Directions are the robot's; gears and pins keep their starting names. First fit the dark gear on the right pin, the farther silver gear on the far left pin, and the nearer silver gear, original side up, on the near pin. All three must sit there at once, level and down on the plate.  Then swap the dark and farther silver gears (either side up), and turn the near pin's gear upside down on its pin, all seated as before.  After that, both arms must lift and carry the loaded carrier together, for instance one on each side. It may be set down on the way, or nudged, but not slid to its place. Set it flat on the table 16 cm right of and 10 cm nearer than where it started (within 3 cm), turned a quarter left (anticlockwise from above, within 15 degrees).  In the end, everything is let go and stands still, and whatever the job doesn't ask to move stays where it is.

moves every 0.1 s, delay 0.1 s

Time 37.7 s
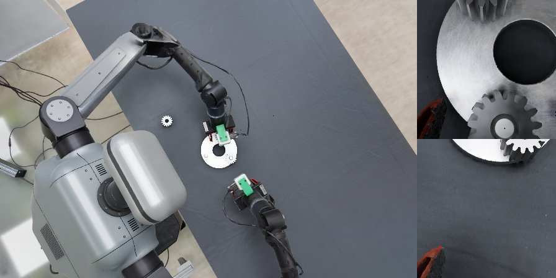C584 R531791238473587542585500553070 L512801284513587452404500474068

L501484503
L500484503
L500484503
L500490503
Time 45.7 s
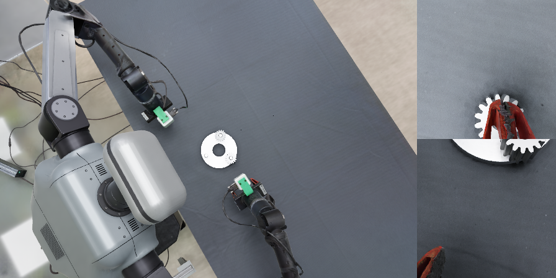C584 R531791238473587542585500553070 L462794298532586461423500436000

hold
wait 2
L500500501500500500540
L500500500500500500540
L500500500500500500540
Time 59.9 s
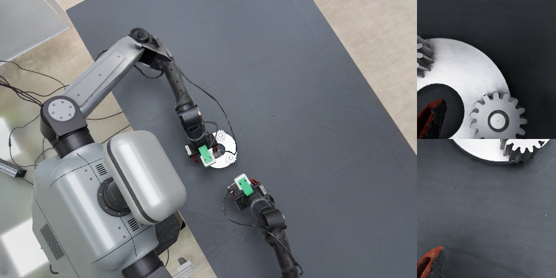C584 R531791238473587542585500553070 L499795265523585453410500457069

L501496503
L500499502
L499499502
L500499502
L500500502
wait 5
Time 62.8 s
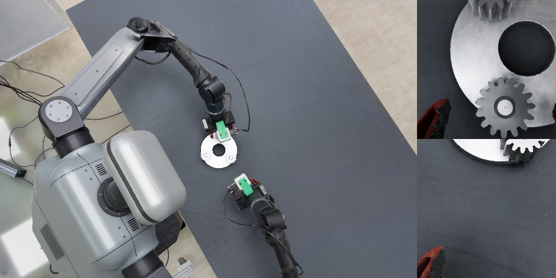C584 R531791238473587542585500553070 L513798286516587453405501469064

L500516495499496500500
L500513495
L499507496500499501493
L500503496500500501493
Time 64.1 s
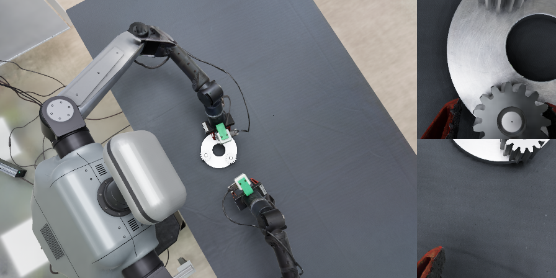C584 R531791238473587542585500553070 L513803285519587454407500464050

hold
L500500500500500500460
L500500500500500500460
L502499501500500499460
L502499501500500499460
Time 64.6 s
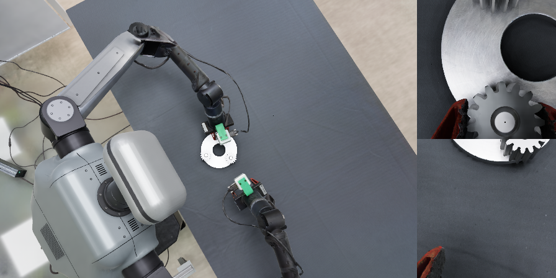C584 R531791238473587542585500553070 L512803285518587454407500464041

L502500501500500499460
L501494501
L501487501
L501484500
L502481501
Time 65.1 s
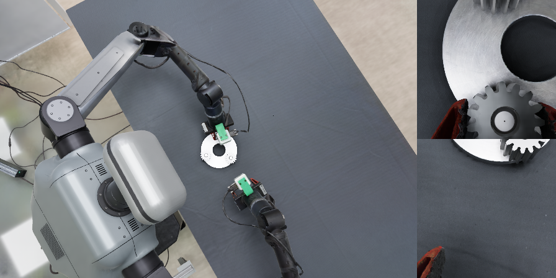C584 R531791238473587542585500553070 L512802285518587454407500464041

L501480501
L501480501
L501480501
L500482501
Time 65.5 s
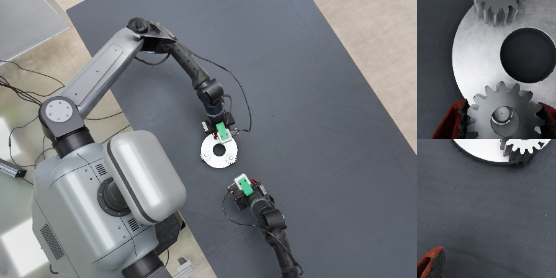C584 R531791238473587542585500553070 L513796285519587454407501464041

L500488501
L500494502
L499497501
L498497501
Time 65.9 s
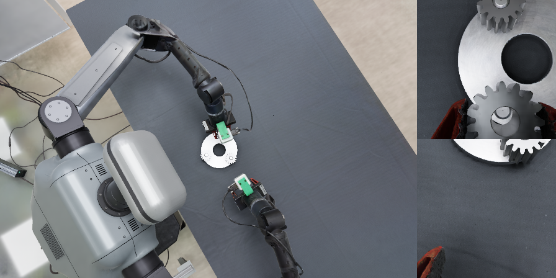C584 R531791238473587542585500553070 L513793285519587454407501464041

L498497501
L499497501
L500498501
hold
hold
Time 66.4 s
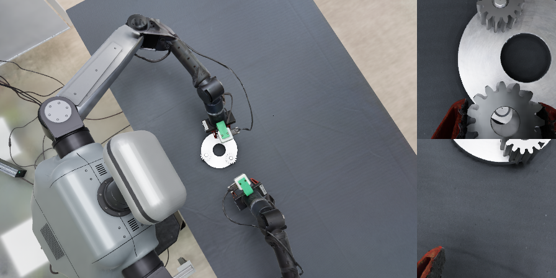C584 R531791238473587542585500553070 L513792285519587454407501464041

hold
L499500503500501500490
L496501513501503501490
L493502526503506502490
L491501538503508502490
L489498545502508501490
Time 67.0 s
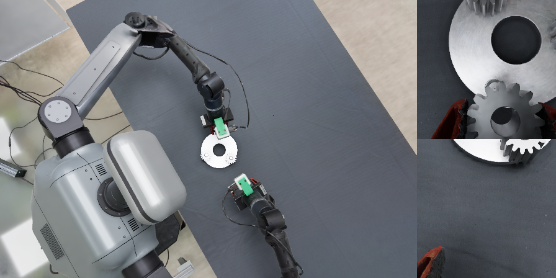C584 R531791238473587542585500553070 L510792290513588454404500473041

L487496547501508501490
L486495545499508501490
L487493539498506500490
L489493531498504500490
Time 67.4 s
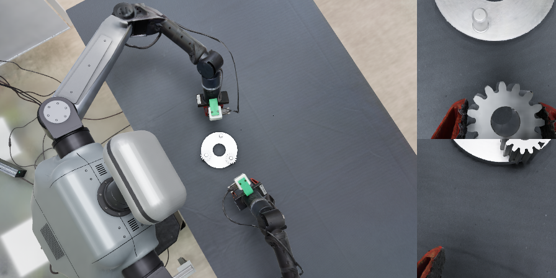C584 R531791238473587542585500553070 L505791306505587452401499488041

L493496520499502500490
L498498509
L499500503
hold
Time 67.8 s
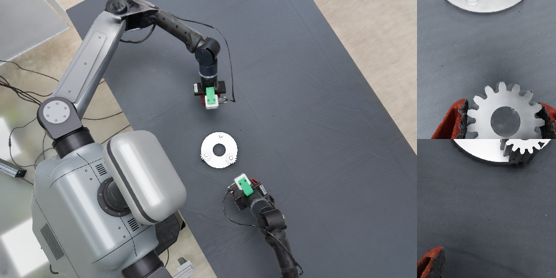C584 R531791238473587542585500553070 L502789313504587450400499490041

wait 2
R499501507
R495504525
R487508546
R479508559
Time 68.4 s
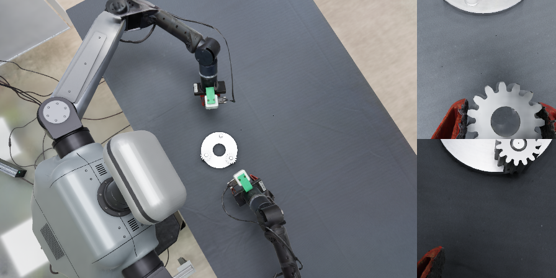C584 R531792244474587542585500552070 L502789313504587450400499490041

R475506558
R480503542
R490501520
R498501506
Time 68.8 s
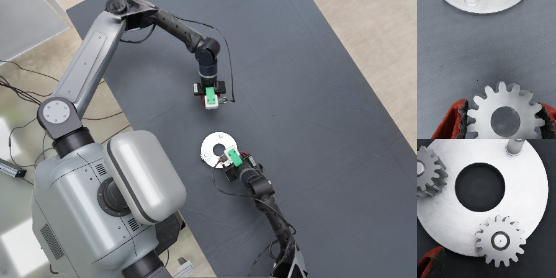C584 R523794263472586543584500555070 L502789313504587450400499491041

R503502500
R502501499
R502501499
R502501499
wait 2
R501506500500501500494
R500512501500501500494
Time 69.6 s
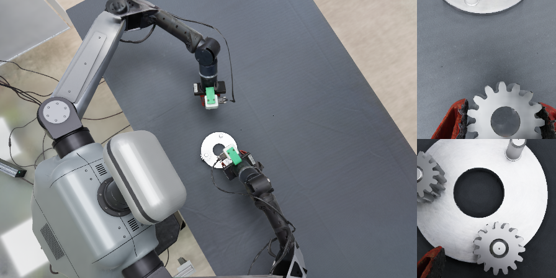C584 R523794264473586543584499554069 L502789313504587450400499491041

R498516501500502501500
R497516501
R496515503501501500500
R495515503501501500500
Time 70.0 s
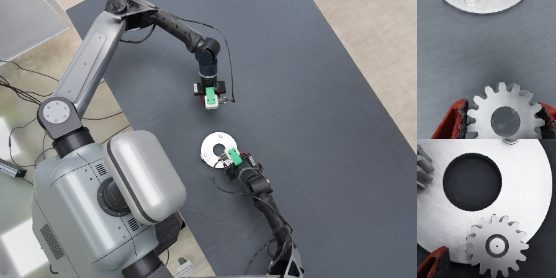C584 R524800263475587543585499552065 L502789313504587450400499491041

R495515503
R496513503500501501500
R497506503500501501493
R496501502501500501493
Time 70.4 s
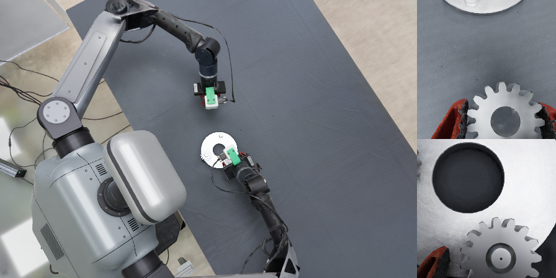C584 R523805264476587543586499551063 L502789313504587450400499491041

R497500502
R498500501
R498500501
R498500501
R498500501500500500492
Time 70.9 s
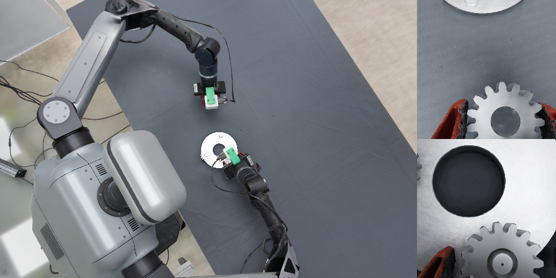C584 R523805264476587544586499550058 L502789313504587450400499491041

R499500500500500500492
hold
hold
hold
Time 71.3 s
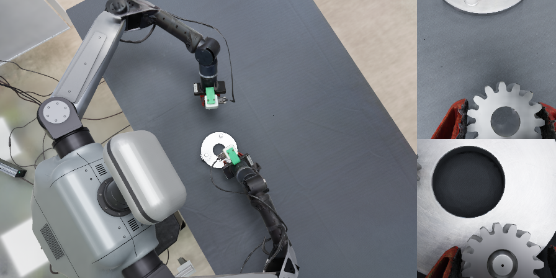C584 R523806264476587544587499550050 L502789313504587450400499491041

hold
R499500500500500500460
R500500500500500500460
R501500500500500500460
R500500500500500500460
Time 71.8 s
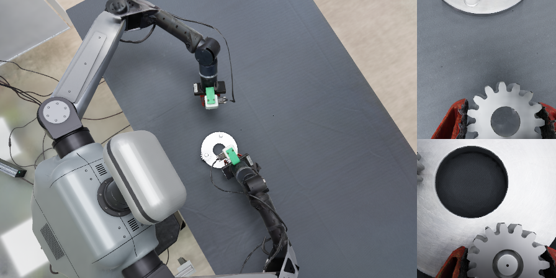C584 R523806264475586544586499550042 L502789313504587450400499491041

R500500501500500500460
R500494500
R500488500
R500484500
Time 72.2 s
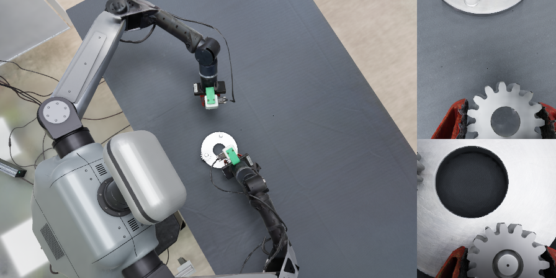C584 R522805264476587543587499550042 L502789313504587450400499491041

R500481501
R500480502
R500481501
R500481501
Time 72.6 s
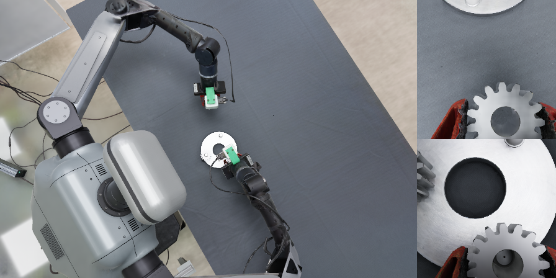C584 R522801264475587543586500550042 L502789313504587450400499491041

R500482501
R502488500
R503494499
R502497499
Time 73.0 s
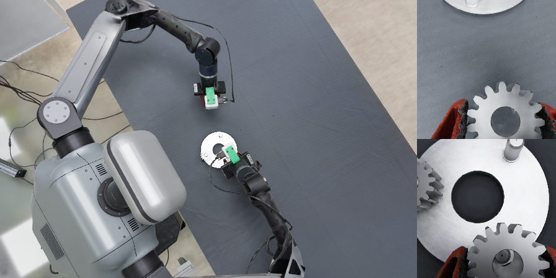C584 R522795265475587544586499551042 L502789313504587450400499491041

R502497499
R501497499
R501497499
R501498500
R501498500
hold
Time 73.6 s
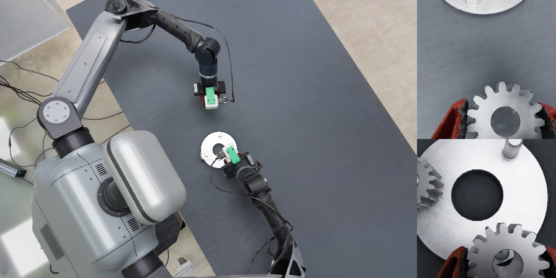C584 R522795264475587544586499551042 L502789313504587450400499491041

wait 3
R498497505500495500490
R496494510500490500490
R498493513500490500490
R495493516500489500490
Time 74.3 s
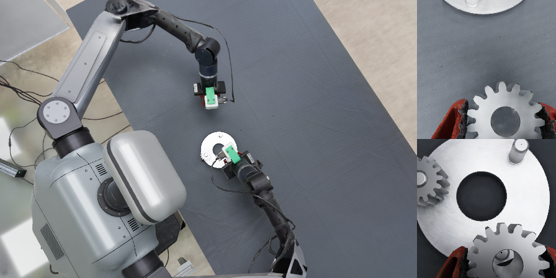C584 R521793265471587541582500557042 L502789313504587450400499491041

R493495516500488500490
R494497515501490500490
R494498515500489500490
R494500515500488500490
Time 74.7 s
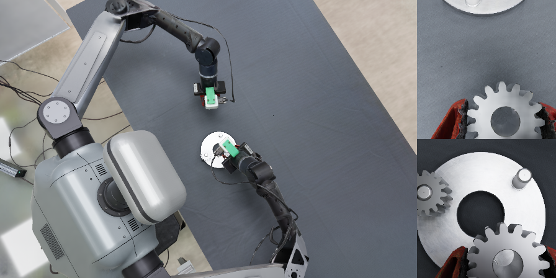C584 R520791269466586537573500568042 L502789313504587450400499491041

R494499515500490500490
R493501513500491500490
R494502513500490500490
R494503513500490500490
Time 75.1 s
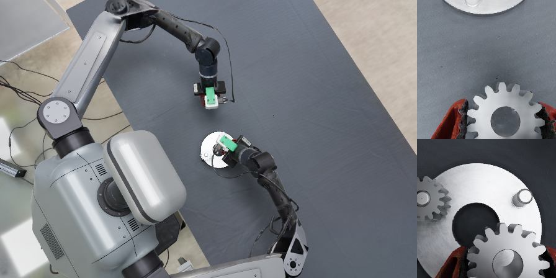C584 R518791274461587531561500579042 L502789313504587450400499491041

R495502510500493500490
R495502509500494500490
R496503508500494500490
R495504509500494500490
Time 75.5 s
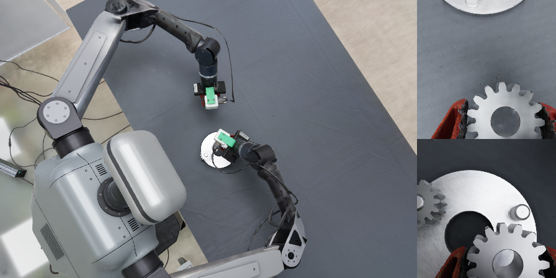C584 R517792277458587527552499585042 L502789313504587450400499491041

R495504508499494501490
R495504507499495501490
R495503507500496500490
R495503506500496500490
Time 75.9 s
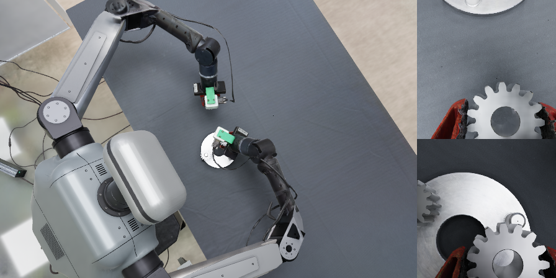C584 R516793280456587523546499589042 L502789313504587450400499491041

R495504505500496501490
R496504504499497501490
R495505503499497501490
R495504503500497501490
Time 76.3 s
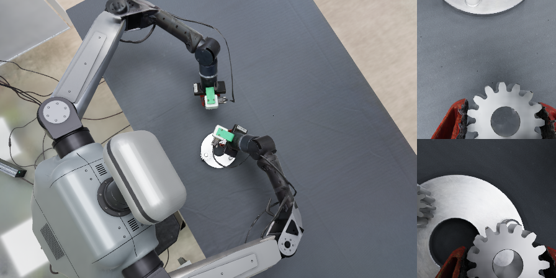C584 R516794281455587522542499591042 L502789313504587450400499491041

R495504503500497501490
R496504504499497501490
R495505504499497501490
R494504504500497500490
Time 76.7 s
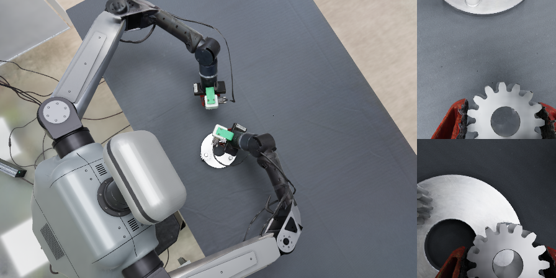C584 R515795282454587520539499592042 L502789313504587450400499491041

R494504503500497501490
R496504503499497500490
R496505503499497501490
R495504503500497501490
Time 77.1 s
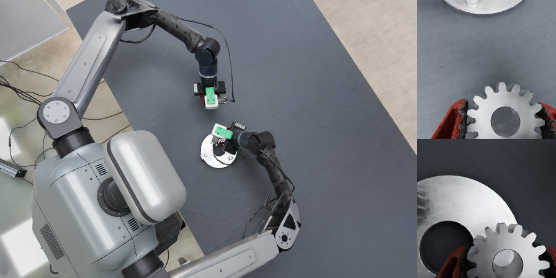C584 R515796283454587518535499594042 L502789313504587450400499491041

R495503502
R496502501
R497502501
R497502501
R497502501
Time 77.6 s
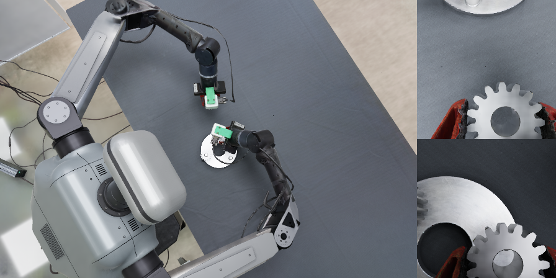C584 R514796284454587518534499594042 L502789313504587450400499491041

R497501500
hold
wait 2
R500502501
R499503501
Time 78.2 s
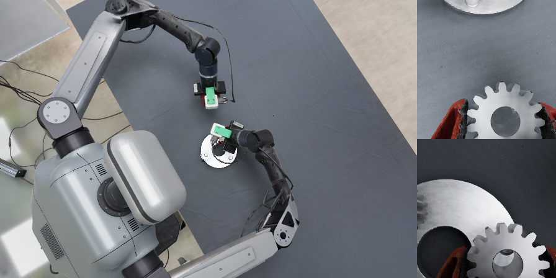C584 R514797284453587517534499594042 L502789313504587450400499491041

R499503501
R500503502
R501504502
R500503501
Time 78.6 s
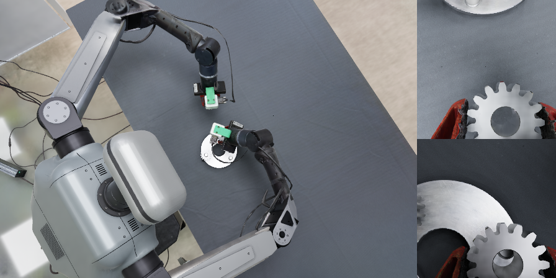C584 R513798284453586517534500594042 L502789313504587450400499491041

hold
hold
hold
hold
hold
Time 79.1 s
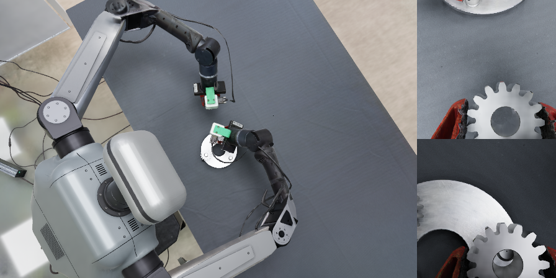C584 R513799284453586517534500594042 L502789313504587450400499491041

hold
R500501501
R500502502
R500502502
R500502501
R500503501
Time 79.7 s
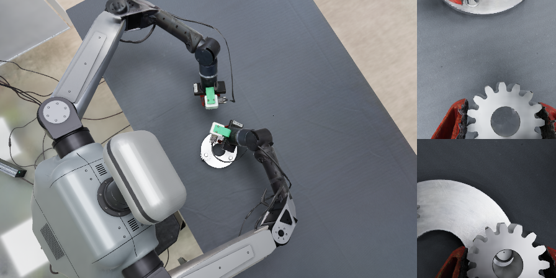C584 R513799285453587517534500594042 L502789313504587450400499491041

R499504500
R499504500
R500503500
R501504500
